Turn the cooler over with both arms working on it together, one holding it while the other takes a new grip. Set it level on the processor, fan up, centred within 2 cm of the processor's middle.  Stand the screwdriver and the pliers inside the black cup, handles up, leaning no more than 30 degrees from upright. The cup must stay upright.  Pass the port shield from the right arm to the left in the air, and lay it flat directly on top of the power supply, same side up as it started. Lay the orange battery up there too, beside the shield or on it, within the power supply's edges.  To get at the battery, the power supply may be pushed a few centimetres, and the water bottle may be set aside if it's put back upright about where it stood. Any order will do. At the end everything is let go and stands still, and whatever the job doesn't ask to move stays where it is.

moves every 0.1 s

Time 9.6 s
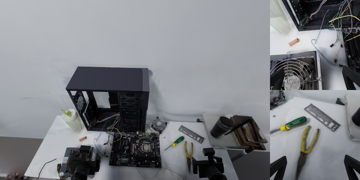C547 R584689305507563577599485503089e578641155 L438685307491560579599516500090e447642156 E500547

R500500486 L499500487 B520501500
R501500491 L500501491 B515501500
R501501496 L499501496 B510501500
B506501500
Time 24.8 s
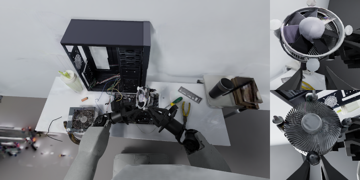C563 R518635295420488559465589471016e600632162 L511651303589465528521478405034e444642184 E500564

L506497502
L506497502
L504498501500500500466
L501499501500500500466
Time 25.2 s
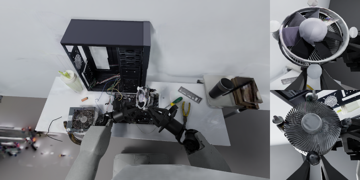C563 R518635295420488559465589471016e600632162 L513650304589465529522478405019e445642185 E500564

L500500499500500500480
L499499498500501499485
R501501502 L499499498500501499485
L499500499500500499485
L499500498
L499499498
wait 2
R501500501500501500520
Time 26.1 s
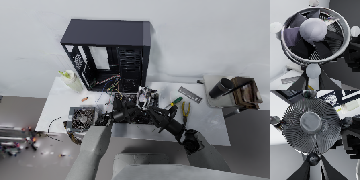C563 R517635295420488559465589471016e600632162 L513650304589465529522478405015e445642185 E500564

R500500501500501500520
R500501501500501500517
R498504499
R498502498
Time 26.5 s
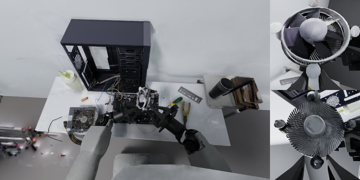C563 R518634295421487560464589472033e600632162 L513650304589465528521477405015e445642185 E500564

R498501498
R499501498
R511503491
R524505483
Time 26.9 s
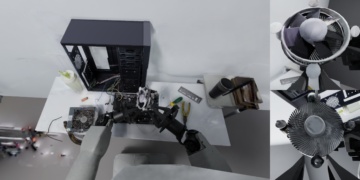C563 R521635294421487560464589472033e601631161 L513650304589465528521478405015e445642185 E500564

R531508476
R520507481
R516509492502495494500
R519510500506492489500
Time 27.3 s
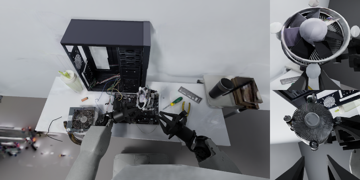C563 R528638289420488559466590472033e607626156 L513650304589465528521478405015e445642185 E500564

R523513510509490485500
R521516515509490484500e547496539
R517515518509490484500e549494544 L500505501499499504490
R519516518509489483500e549490546 L500510503498498508490
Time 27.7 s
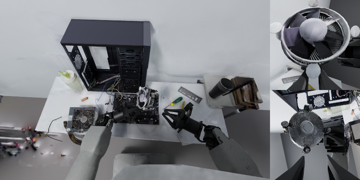C563 R536644294411501546491598481033e624625170 L514651304590468530524478405015e444642184 E500564

R522515521510489483500 L500513502496498511490
R521515520510489483500 L498514502495497512490
R517514519509489484500e539484545 L498514501496497512490
R516514518508490485500e542478547 L499515501496497511490
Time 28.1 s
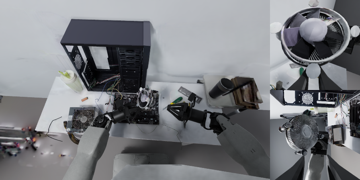C563 R542650300407515534513599493033e636622185 L513657306592486536532477408015e441641182 E500564

R523516520510489482500e542475549 L499515501496497511490
R529516526511490481500e536476547 L500514501496498511490
R527513525510490482500 L500514501496498511490
R523513521509490484500 L500514501496497512490
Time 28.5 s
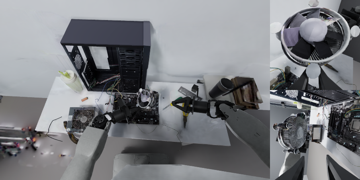C563 R551656309409534525537592511033e649613201 L512663308591503541541478411015e439640181 E500564

R521514519509490485500e520480536 L500513501496497512490
R521516517508490484500e521476537 L501514500496498511490
R528516521510490482500e521475536 L501514501496498511490
R533512529511490482500 L500514502496497511490
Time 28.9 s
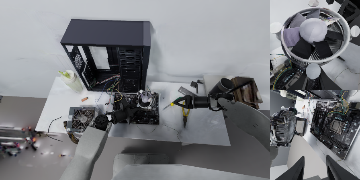C563 R556664312414547517550583524033e654608212 L512668308588519544547480414015e437640181 E500564

R532512527511490483507 L500513502497497511490
R529515523509491484507e510482528 L501513501497497511490
R527517519508491485509e510482526 L501513501496497511490
R532518521509490483507 L501513502496497511490
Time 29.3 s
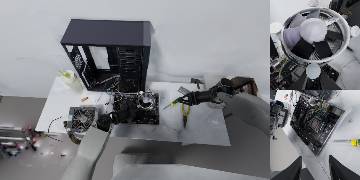C563 R567672320425565512563564544043e657603223 L512675309580537548556485418015e437639180 E500564

R538515528511491482509 L500513502496498512490
R534512527510492485507 L500512503496498512490
R519507514505495492500 L500504504499498507490
R519510511505495491507e505488513 L500504505499498506490
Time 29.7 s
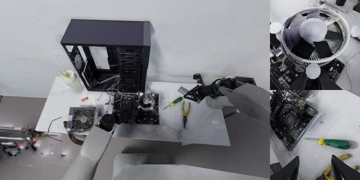C563 R578677329437576514568547556050e657600229 L511679309573549548560489421015e437640181 E500564

R525515512507492487506e505487515 L501510503498498509490
R522509513506494490500 L501508503498499507490
R526504521507496491507 L502505504498498506490
R529512518508493488507 L500508504497497509490
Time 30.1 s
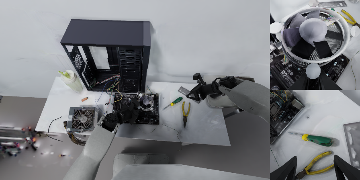C563 R587683333448584516568530567058e658597234 L510684310564560548564493424015e437640183 E500564

R521512510505495490500 L502506504499498507490
R517509510504496492506 L504511503499499504490
R519510510505495491506 L502519504499499504490
R518509511505494491500 L501523504499499505490
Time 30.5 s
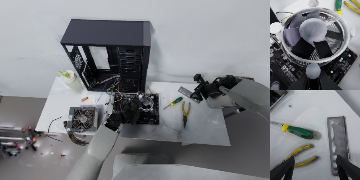C563 R595688337459589518566515574065e658596236 L510690310558566548566497425015e439641184 E500564

R512506507503497495500 L501513503499499503490
R508504506502498496506 L502508503500499502490
R508506505502497495506 L502509503500500502490
R508506505502497495500 L502511502499500502490
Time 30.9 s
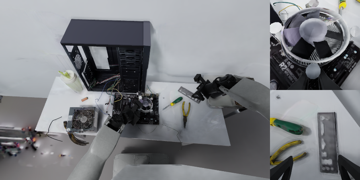C563 R599690339464591520564508577070e658596237 L510695311555568548567498426015e440641185 E500564

R507504505502498497500 L502509502499500502490
R507504504502498497500 L502507503
R507505503502498497500 L502507503500499502490
R506504503501498497500 L502507502
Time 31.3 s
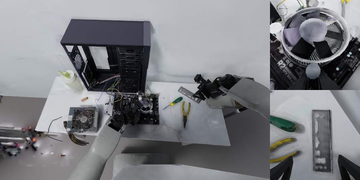C563 R602692341468592522561503579070e658595238 L510699311553570548568499427015e441642186 E500564

R505504502501498497500e501496505 L503506502500500502490
R503502503 L502504502
R503499503 L501501503
R503498503 L501500503
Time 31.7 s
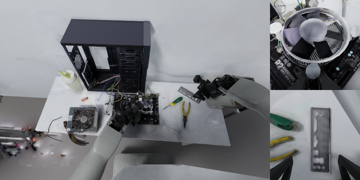C563 R602693341470593522560501580070e657595240 L510700310552571547568499426015e441642186 E500564

R502499501 L501500503
L501499503
L501499503
L501498503
L501499502
